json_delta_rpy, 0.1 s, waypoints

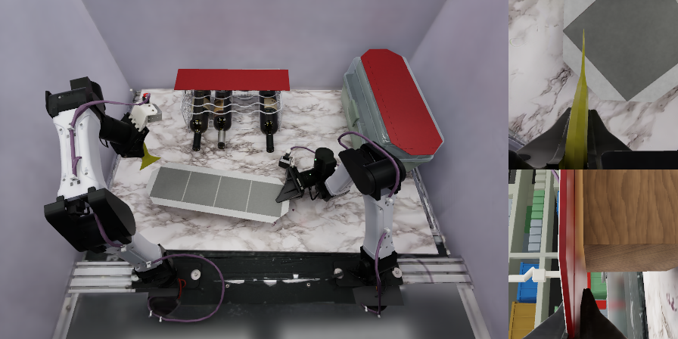R 223 -42 69, -30 95 -1, 3 0 -100, 3. L 308 364 223, 30 -38 -87, -78 -63 0, 7. Camera -110 43 852, 49 -1 -87, -1 -100 0

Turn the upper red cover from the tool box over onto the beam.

{"right": {"position": {"x": -2.3, "y": -0.6, "z": -3.9}, "rotation": {"roll": -1.6, "pitch": 1.7, "yaw": -2.1}, "grip": 0.00}, "left": {"position": {"x": -14.6, "y": -40.7, "z": 2.4}, "rotation": {"roll": -1.1, "pitch": -0.5, "yaw": -10.4}, "grip": 0.00}}
